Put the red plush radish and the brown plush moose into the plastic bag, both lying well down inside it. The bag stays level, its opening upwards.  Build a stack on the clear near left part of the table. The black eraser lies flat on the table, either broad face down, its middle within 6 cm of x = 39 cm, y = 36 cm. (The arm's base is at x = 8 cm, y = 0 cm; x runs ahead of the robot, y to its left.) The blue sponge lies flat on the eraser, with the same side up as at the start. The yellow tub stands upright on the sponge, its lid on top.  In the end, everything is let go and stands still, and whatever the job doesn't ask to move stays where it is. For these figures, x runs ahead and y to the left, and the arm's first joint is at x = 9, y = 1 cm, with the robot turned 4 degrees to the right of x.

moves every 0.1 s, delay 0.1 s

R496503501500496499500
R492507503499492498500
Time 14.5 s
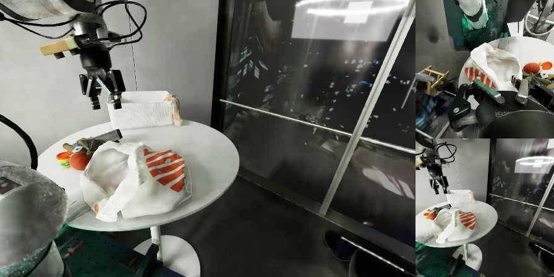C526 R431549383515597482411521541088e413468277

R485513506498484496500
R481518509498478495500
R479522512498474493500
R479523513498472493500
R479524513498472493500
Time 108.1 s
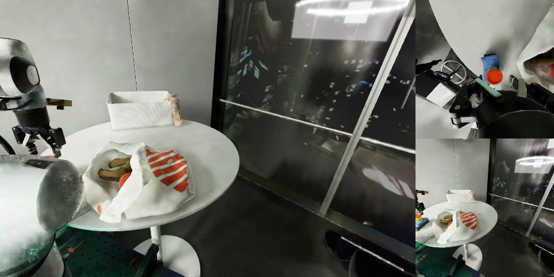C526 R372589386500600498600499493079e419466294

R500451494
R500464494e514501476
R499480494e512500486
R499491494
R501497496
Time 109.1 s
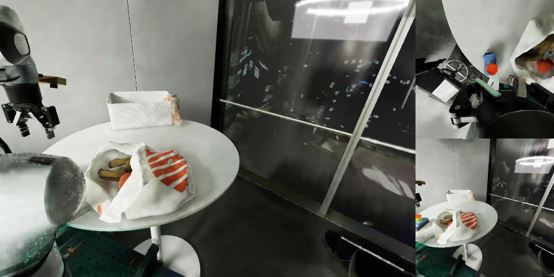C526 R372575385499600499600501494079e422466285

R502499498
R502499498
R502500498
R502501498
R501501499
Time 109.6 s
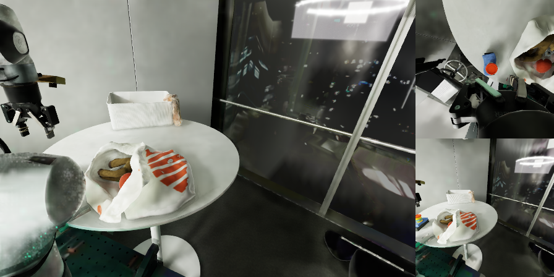C526 R372575385500600499600500494079e422466285

hold
hold
hold
hold
hold
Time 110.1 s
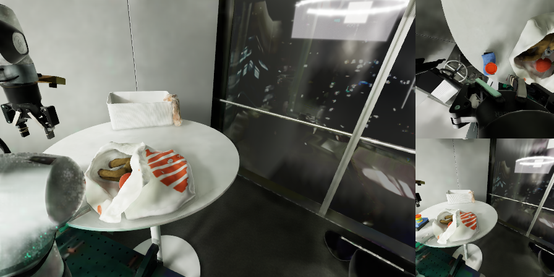C526 R373575385500600499600500493079e422466284

hold
hold
hold
hold
hold
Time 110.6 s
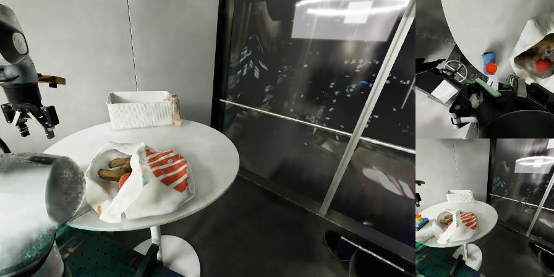C526 R373575385500600499600500493079e422466284

hold
hold
hold
hold
hold
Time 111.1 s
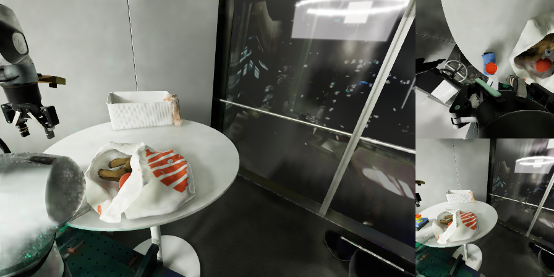C526 R373575385500600499600500493079e422466284

done
